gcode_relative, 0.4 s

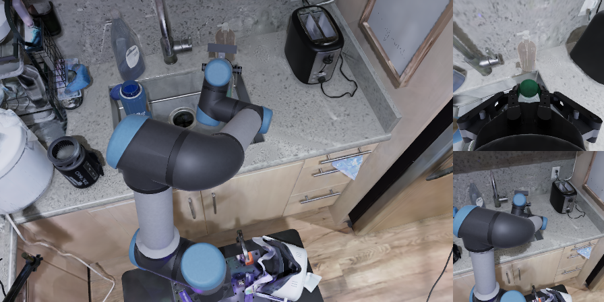R 637 -239 292, 66 -24 -71, -37 -93 -3, 40. Camera -204 -2 1251, 47 -14 -87, -28 -96 0

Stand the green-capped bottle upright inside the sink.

G91 G1 X-4.9 Y6.4 Z-7.7 A-0.9 B0.1 C1.4 S0.0
